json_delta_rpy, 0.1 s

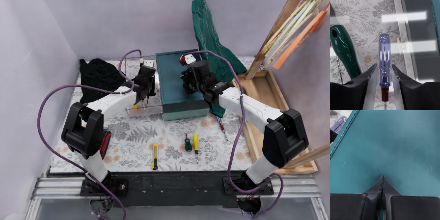R 412 -52 183, 73 44 -52, 53 -85 2, 0. L 441 121 116, 76 -4 -65, -5 -100 0, 21. Camera -129 21 853, 52 2 -85, -1 -100 -3

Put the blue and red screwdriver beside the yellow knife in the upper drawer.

{"left": {"position": {"x": 0.1, "y": -0.1, "z": 0.6}, "grip": 0.00}}
